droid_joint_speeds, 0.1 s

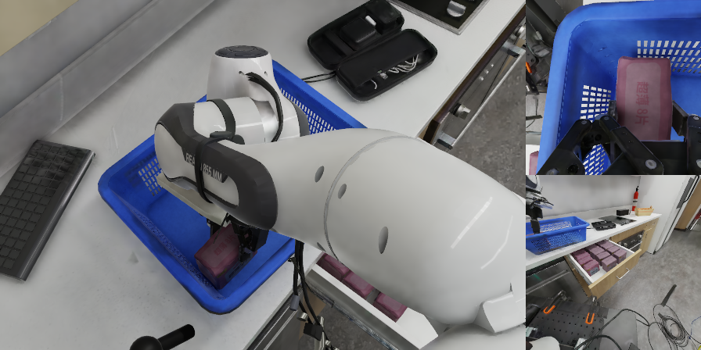R joints 10 20 18 -108 11 109 63, 447 302 82, -41 11 -90, 61 77 -18, 58. Camera 146 204 851, 49 5 -87, 3 -100 -4

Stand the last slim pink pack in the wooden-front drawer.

[-0.03, -0.27, -0.05, 0.19, 0.06, -0.46, -0.01, 0.78]
